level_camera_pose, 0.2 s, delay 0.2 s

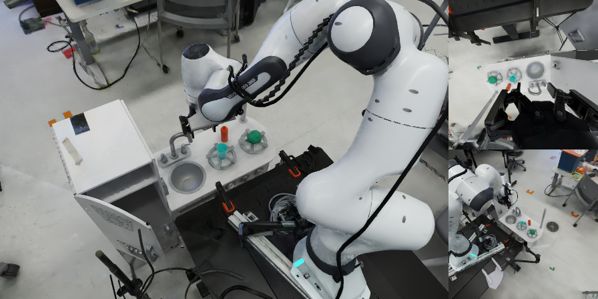R -68 876 675, 0 100 0, -93 0 -36, 72. Camera 1240, 0 82 57, 100 0 0
R483719419500600500407500464072

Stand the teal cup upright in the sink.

R487729427500600500405500468073
